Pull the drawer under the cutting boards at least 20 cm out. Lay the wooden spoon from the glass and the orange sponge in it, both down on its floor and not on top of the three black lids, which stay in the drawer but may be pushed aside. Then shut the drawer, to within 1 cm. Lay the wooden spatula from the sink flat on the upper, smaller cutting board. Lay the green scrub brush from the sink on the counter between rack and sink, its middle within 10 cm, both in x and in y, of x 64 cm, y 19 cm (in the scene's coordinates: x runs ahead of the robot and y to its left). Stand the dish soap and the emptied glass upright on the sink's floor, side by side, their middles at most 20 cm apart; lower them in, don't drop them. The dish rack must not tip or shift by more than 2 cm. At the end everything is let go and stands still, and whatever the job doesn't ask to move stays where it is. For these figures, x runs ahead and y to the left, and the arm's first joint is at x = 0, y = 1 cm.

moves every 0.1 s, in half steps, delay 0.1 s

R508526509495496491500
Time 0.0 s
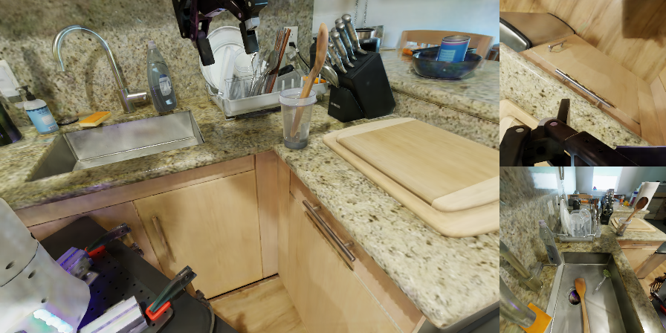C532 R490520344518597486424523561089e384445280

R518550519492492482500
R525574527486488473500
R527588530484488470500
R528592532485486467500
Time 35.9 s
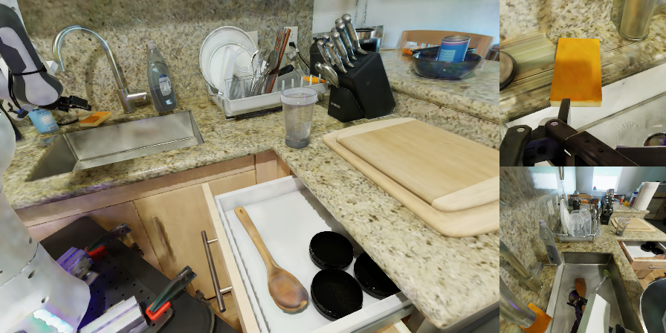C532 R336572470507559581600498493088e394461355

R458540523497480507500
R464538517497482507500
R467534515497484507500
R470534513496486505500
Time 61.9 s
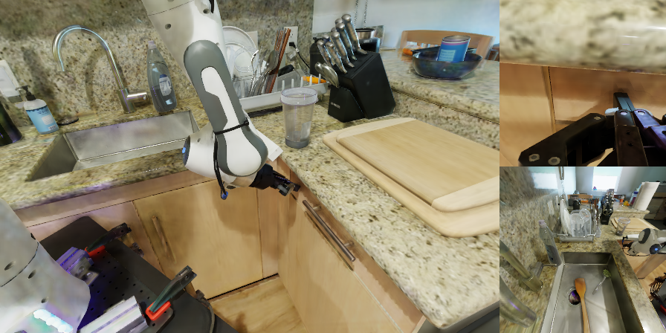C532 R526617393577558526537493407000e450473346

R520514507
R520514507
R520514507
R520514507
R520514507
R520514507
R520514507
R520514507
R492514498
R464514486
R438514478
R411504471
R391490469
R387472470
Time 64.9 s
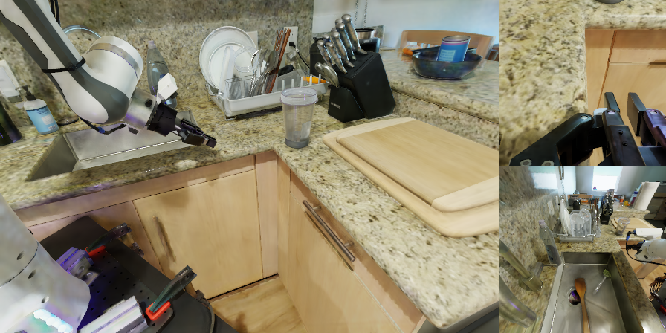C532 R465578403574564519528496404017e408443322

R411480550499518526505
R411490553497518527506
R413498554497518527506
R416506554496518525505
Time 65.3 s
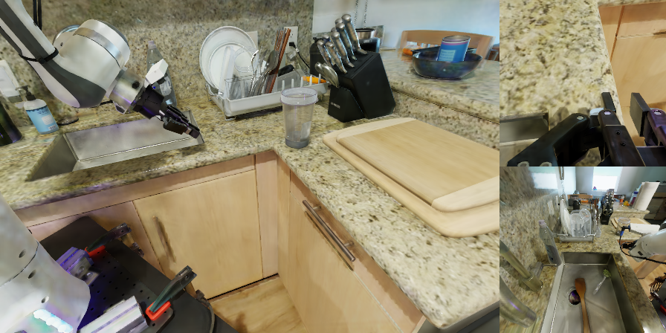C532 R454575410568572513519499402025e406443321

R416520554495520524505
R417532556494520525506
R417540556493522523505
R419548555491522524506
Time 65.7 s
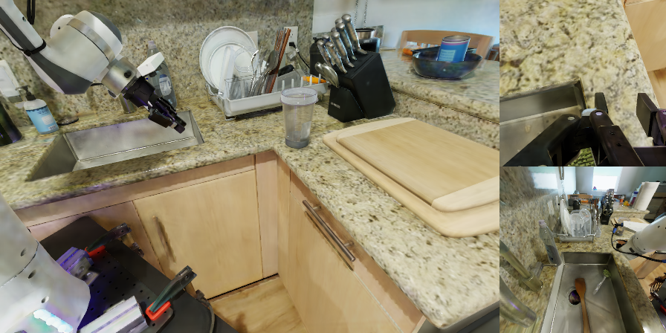C532 R441575419558581507508502400033e406444326

R418554553491522524506
R419558552492522526506
R420564550492522526500
R421568547491522524500
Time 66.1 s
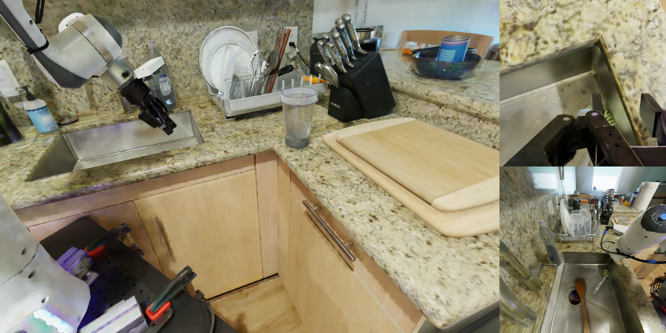C532 R430580427547588501497502400039e408448335

R422570544491522524500
R421576540491524524500
R421582535493524523500
R423584532493526523500
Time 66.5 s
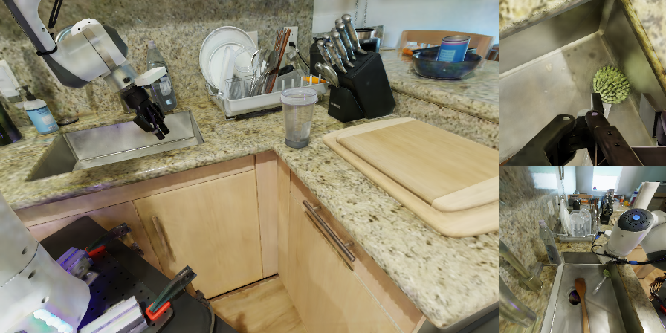C532 R421587433537593496489500401039e410453344

R425592523493526523500
R428596520494528525500
R435594515495526524500
R447576513497520518500
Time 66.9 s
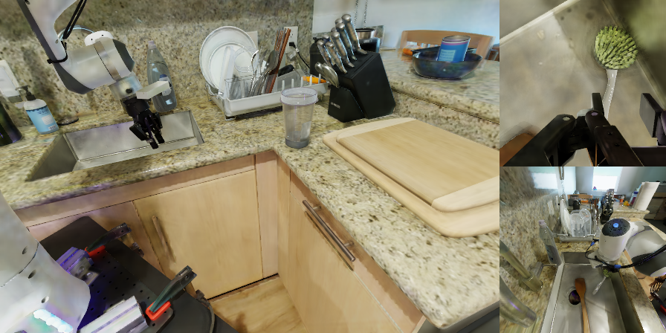C532 R412598436525596490479495402039e413459352

R460568507498518515500
R469562502498516513500
R474558499500516512500
R480554498499514510500
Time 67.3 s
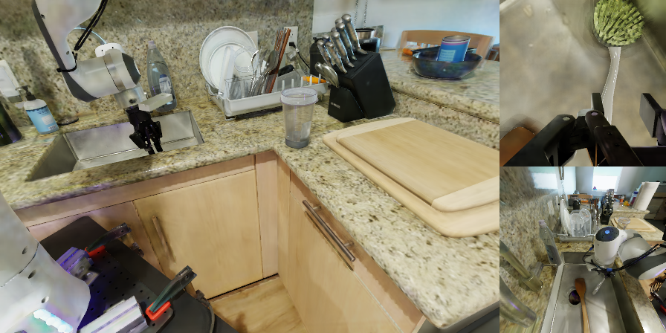C532 R408607438517598487473492404039e416465358

R484548496498514508500
R485542498498512508500
R485538498500512507500
R484536496500510507500
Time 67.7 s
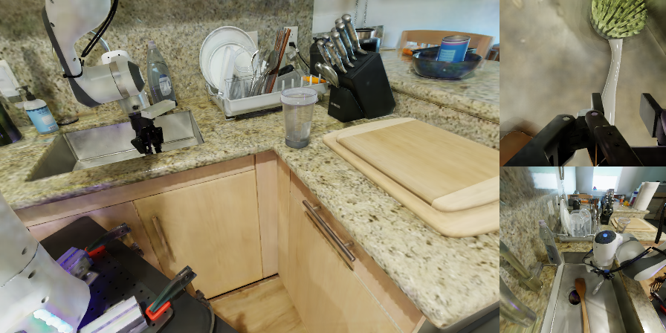C532 R407611438513598487470491405039e417467360

R485536495499510505500
R484534493499510505500
R485528495499508505500
R488524495498508504500
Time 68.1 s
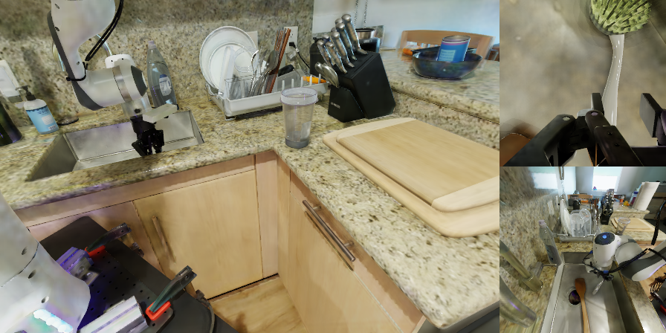C532 R406614438511598486469490406039e418469362

R490518494499508503500
R490516494498506501500
R489516493498506501500
R489516493498506501500
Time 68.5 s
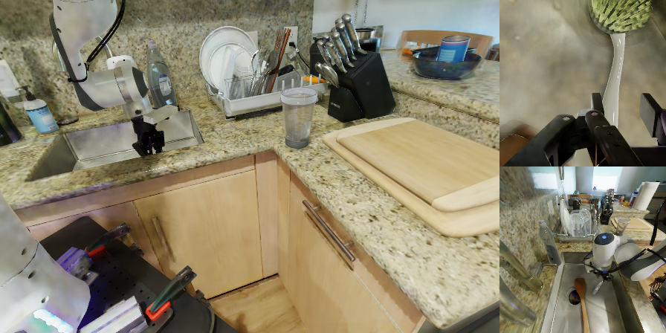C532 R406615438510599486468490406039e418470362

R490514494
R491510496
R493506500
R496500500
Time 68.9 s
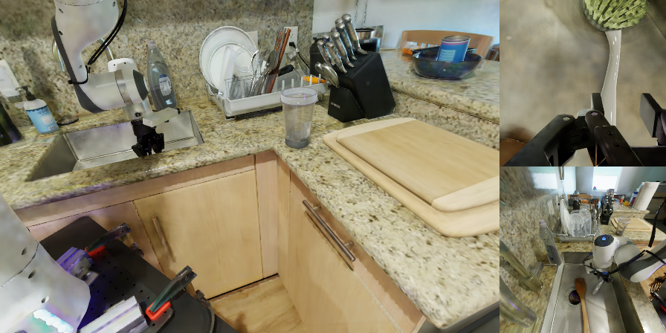C532 R405617437509598485466489407039e418471363

hold
hold
R503498501
R504498500
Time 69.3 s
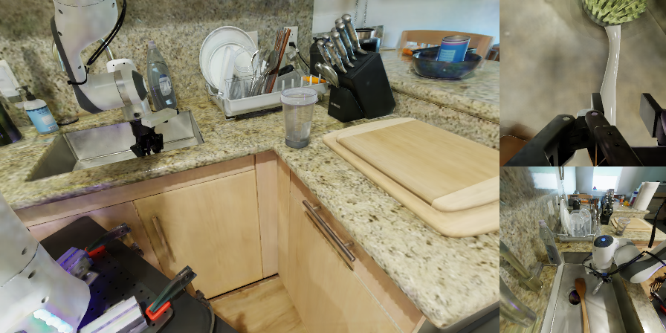C532 R404617437509599485466489407039e418471363

R504498500
R503498498
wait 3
R503526501500504500500
R504552502500508500500
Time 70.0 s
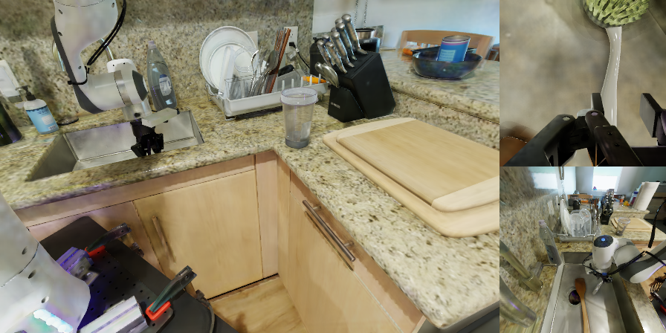C532 R405617437510598485465490407039e418472364

R503570501500508500500
R502580499
R500568500
R502552503
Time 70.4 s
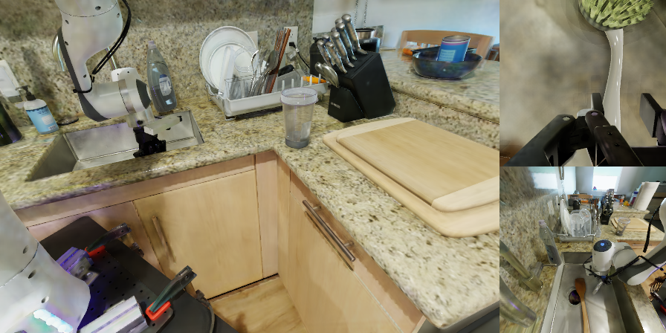C532 R405626435508598484462488408039e418475366

R502532508
R503520510
R503514510
R505512509
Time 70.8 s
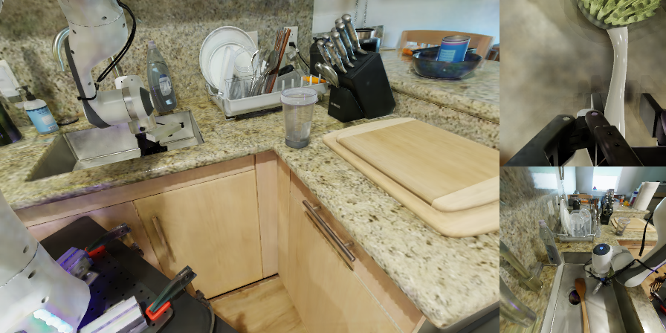C532 R405629435508598484461488409039e418478368

R504512507
R504512507
R504514507
R503514505
R501512506502498499461
R500508504502498499461
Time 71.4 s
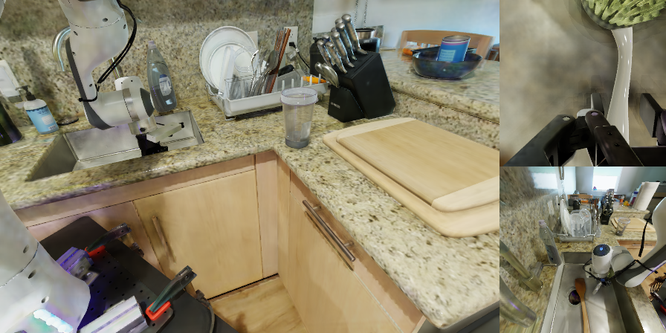C532 R406630436509598485462489408038e418478369

R501502502500500500464
R500500500500500500473
R498490497500500500482
R499476498500500500491
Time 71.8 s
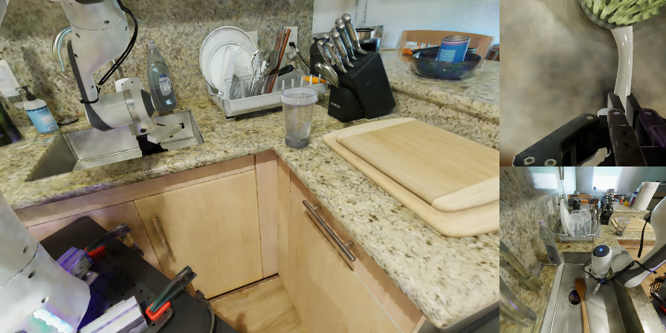C532 R406631437509598485462490408007e418479369

R499442498500500500495
R499406498500500500495
R499370494498500501495
R501346483
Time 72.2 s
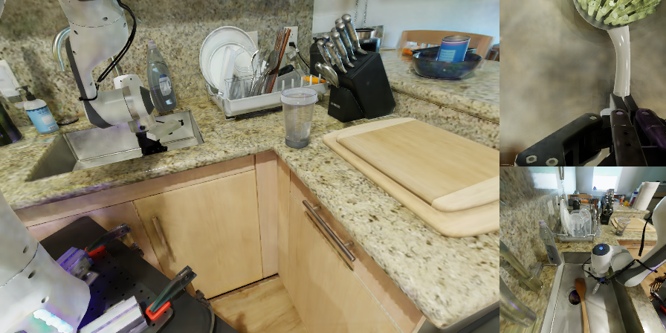C532 R406627439510599487462491408006e418477368

R503376473
R502414464495498503495
R501454458493496504495
R498476457491496505495
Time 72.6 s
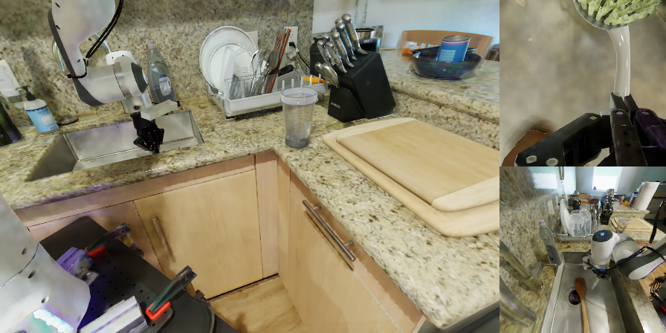C532 R406611441511599488461494408006e418469362

R496484463491496505495
R497482467493496504495
R499480475495496503495
R499480482
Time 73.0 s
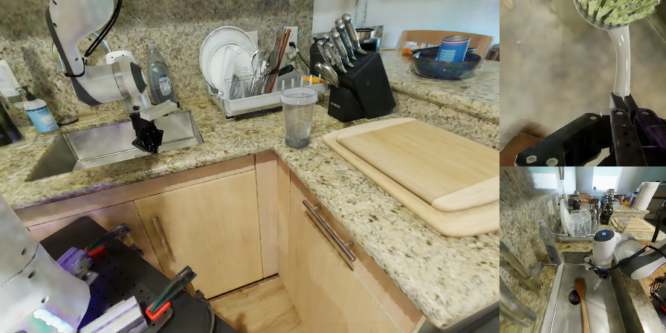C532 R406611438509599486462490408006e418468360

R499484491
R500492496
hold
R499504503
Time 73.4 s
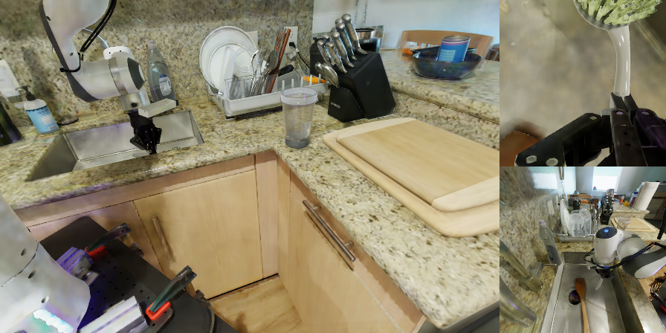C532 R406608436509598485463489408006e417466358

R499506503
R500506504
R500506504
R500504504
R500504504
R500504504
R500504504
R500504504
R500490507
R500476512
R500440528
R501406541
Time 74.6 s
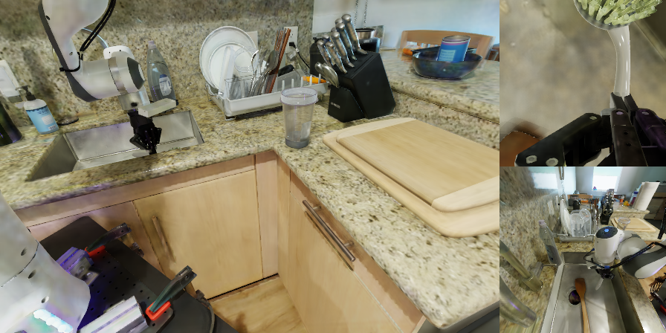C532 R406607437509599485462489408006e417465358

R504384549502508499495
R506378550502514499495
R505402536502530496495
R505428525504540495495
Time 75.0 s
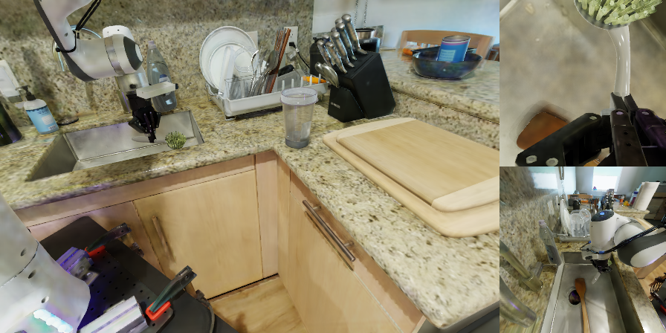C532 R406594444508599486458490410006e416462355

R505450516506552494495
R504462511505556492495
R508464509505560492495
R510462508507560491495
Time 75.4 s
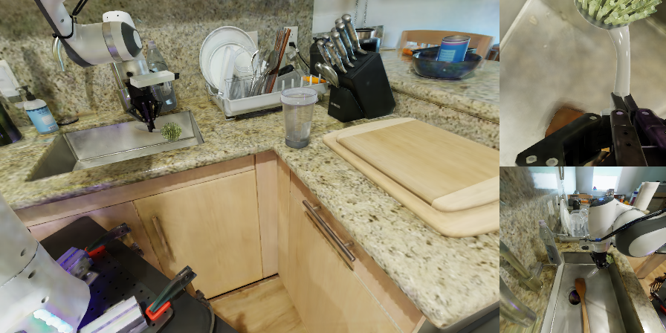C532 R407587447505599487436493423006e415460353

R512458509506562490495
R511456507506562490495
R513456506506562490495
R515458505506560490495
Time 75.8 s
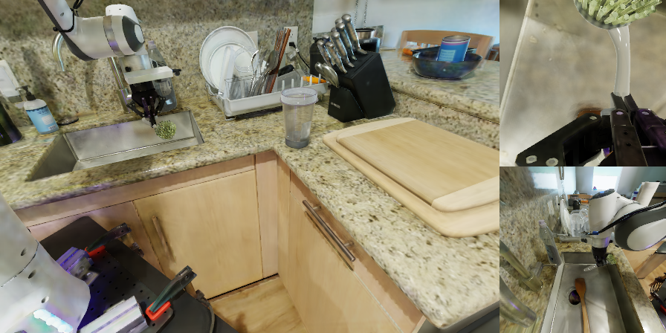C532 R408584449504599488419497442006e415459352

R518460503504560491495
R521462499505562492495
R524466497505562492495
R526468496505562492495
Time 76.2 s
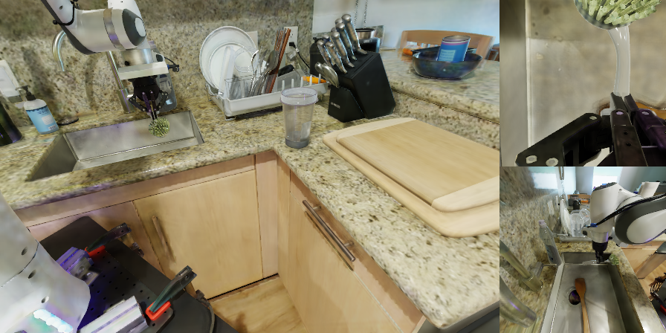C532 R412579450503599490404500470006e414458350

R528472493505562492495
R526476489505562492495
R527480486505560492495
R528484484507560491495
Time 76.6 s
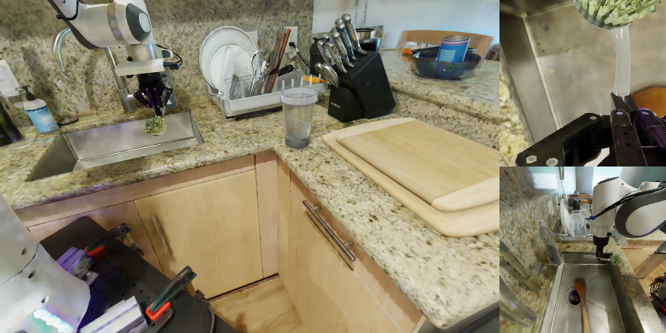C532 R416577450502600491400502495006e414457349

R526486482507562491495
R526488482508562493495
R526490482508562493495
R528490484508562493495
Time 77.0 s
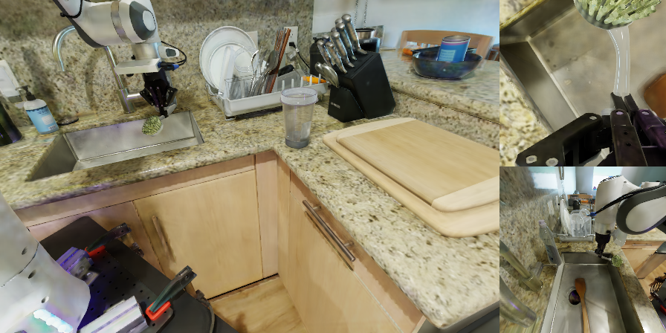C532 R421576449502600492404504528006e414456348

R528492484508562493495
R526492485510560494495
R525494483510560494495
R525494483509562495495
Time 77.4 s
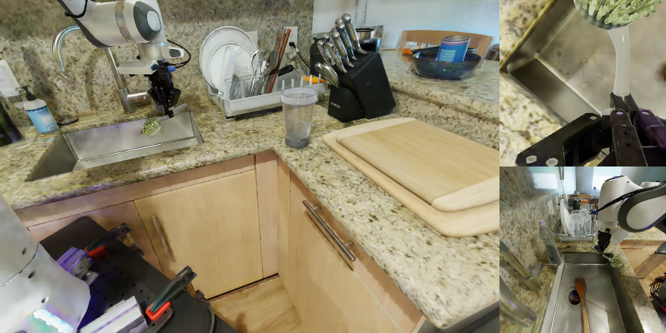C532 R426576448502600495416504554006e414455346

R525494483509562495495
R525494483509562495495
R525494483510562497495
R525494483510562497495
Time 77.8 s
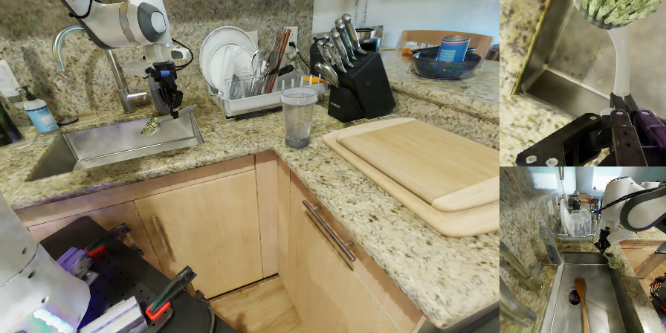C532 R431577446501600497435503576006e414454345

R525494483508562498495
R525494483508560498495
R524494486508560498495
R524496486508560498495
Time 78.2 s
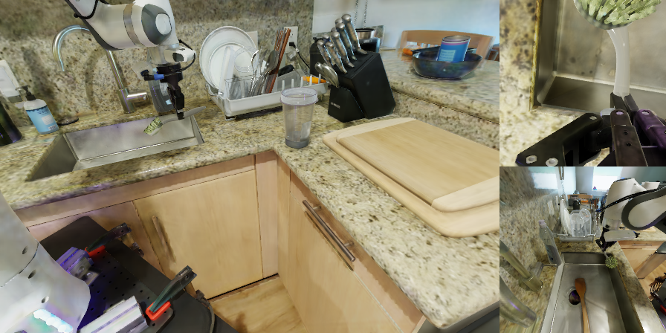C532 R436577445501600500459501591005e415453344

R522496487508562498495
R522496487508562498495
R522496487509562499495
R522496487509562499495
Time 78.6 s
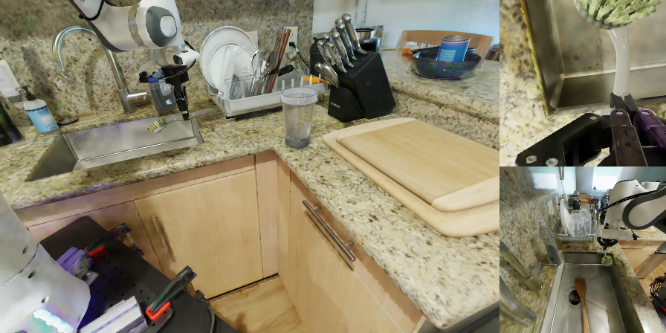C532 R440578445501600502487498599005e415453343

R522496487509562499495
R522496487509562499495
R522496487509560499495
R522496487510560501495
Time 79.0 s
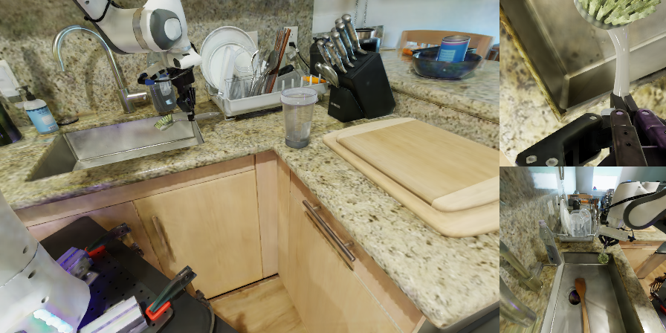C532 R445579444502600505516495599005e415453343

R521496488510560501495
R521496488508562502495
R521496488508562502495
R522496489508562502495
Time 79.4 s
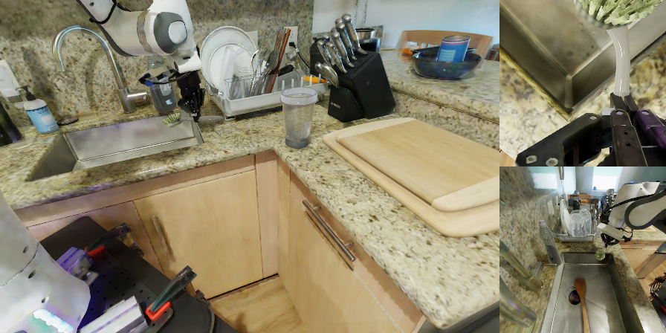C532 R450580443502600507543492590005e416453342

R523496491510560501495
R521498492510560501495
R521500492511560503495
R519502493509562504495
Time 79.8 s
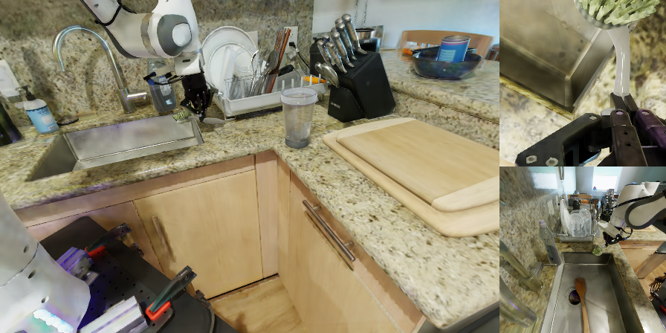C532 R455580442504599510567490574005e416453342

R519504493509562504495
R520506495509562504495
R520510498510560506495
R519516500510560506495
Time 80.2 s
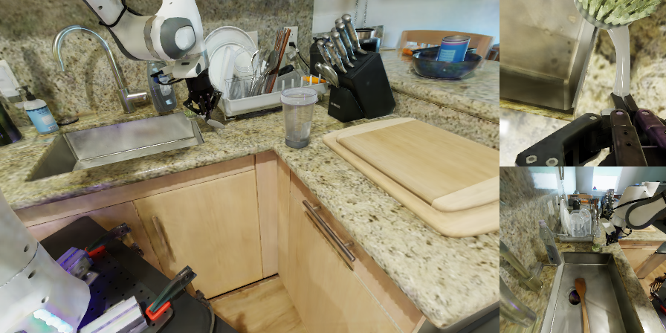C532 R458581441504599512584490554005e416453342

R513528502509550504495
R507536503508540502495
R499532503504526500495
R496532505503518501495
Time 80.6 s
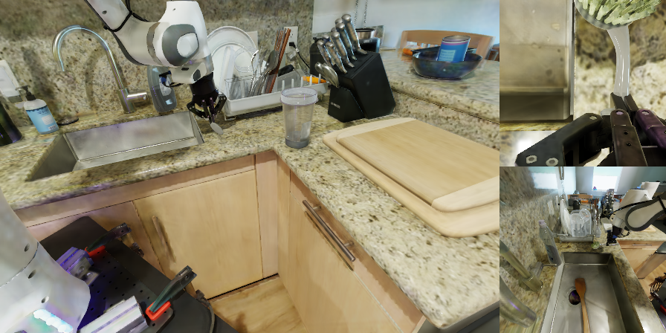C532 R461584441505599515594491534005e417453344

R496526505502512499495
R497524507503508498495
R499520505503506498495
R496520505503506498495
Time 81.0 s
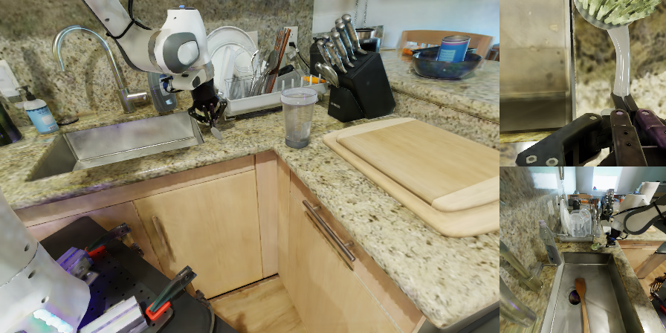C532 R461588441505599515595491530005e417455346

R496520505502506499495
R496520505
R496514505
R497510507
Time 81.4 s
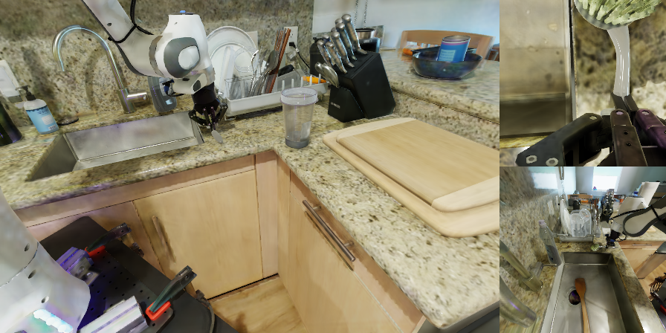C532 R461590441505599515595491530005e417456347

R495506508
R494506506
R494506506
R494506506
R496506505
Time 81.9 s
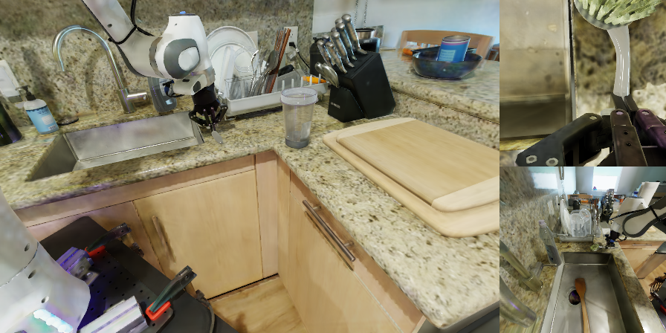C532 R461590441505599515595491529005e417456347

R498504501
hold
hold
hold
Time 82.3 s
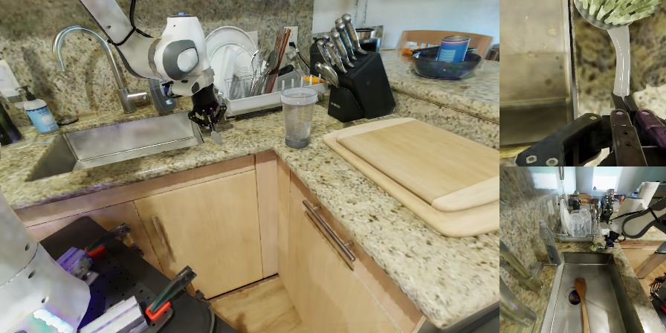C532 R460591442506599516596490528005e417456348

hold
hold
R501500497500500500527
R499500498500500500527
R499496498500500500526
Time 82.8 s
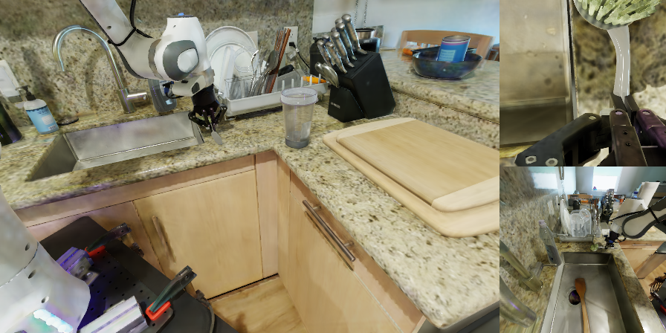C532 R460591442506599516596490528011e417456348

R498490501500500500517
R498476501500498500508
R497462499
R496442498
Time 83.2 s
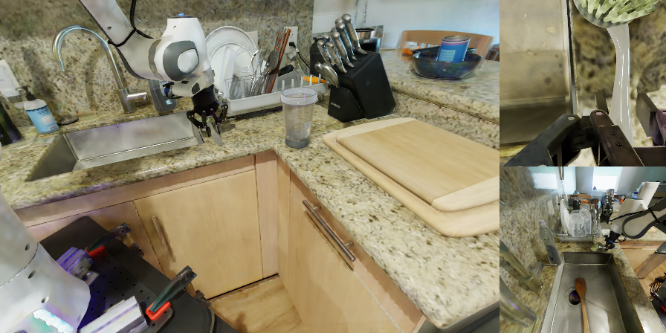C532 R461591441506599516596490527033e417456347

R495424496
R493434492
R494448490
R495468487
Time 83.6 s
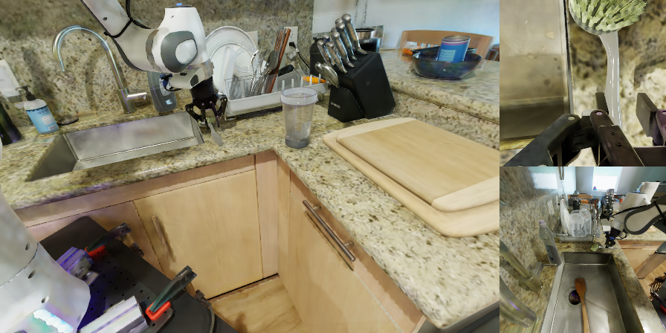C532 R461584443506598517596489527033e416454345

R496480486
R496486486
R495486487
R496484489
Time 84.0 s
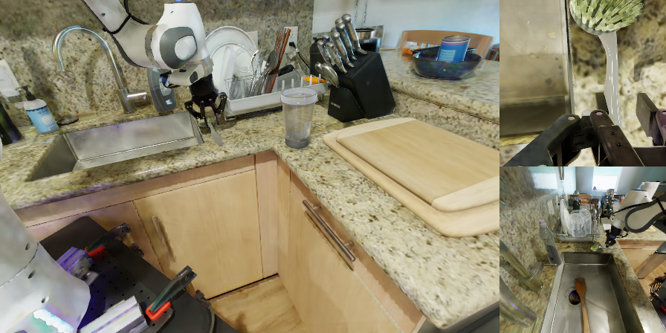C532 R460583442506598516596490528033e415453344

R498486492
R499490494
R500496496
hold
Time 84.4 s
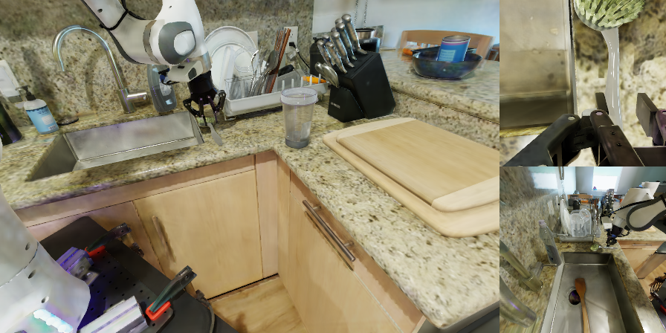C532 R460581441506599516595490528033e415452342

hold
R501504502
R502502503
R502502503
R502502503
R502502503
R502502503
R502502503
R475494508499488498500
R445486514499474498500
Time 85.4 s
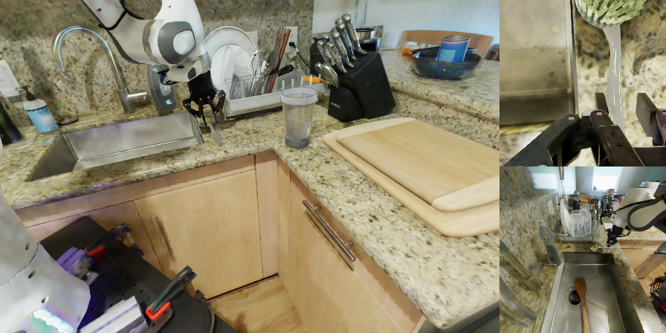C532 R460581440506599515595490529033e415452342

R419480516497462499500
R401476517497454499500
R397476510495450499500
R398480505495448499500
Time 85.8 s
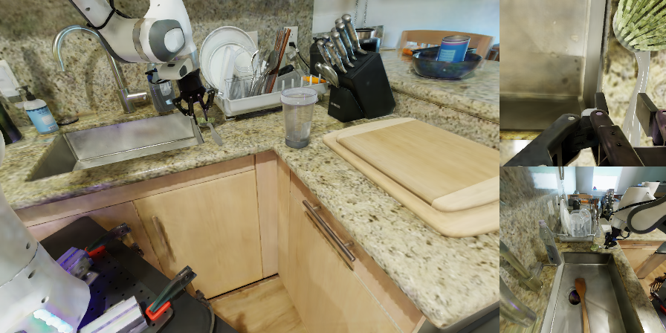C532 R447580444505599515589489545033e412451341

R399490502495448499500
R401498501495448499500
R402510500495446499500
R404516499495446499500
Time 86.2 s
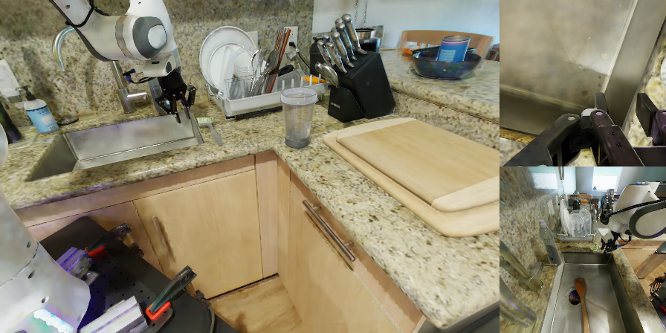C532 R432579446503599513575489565033e409451341

R408526501495446499507
R410534505495448499507
R410542509495448499511
R411548515495448499507
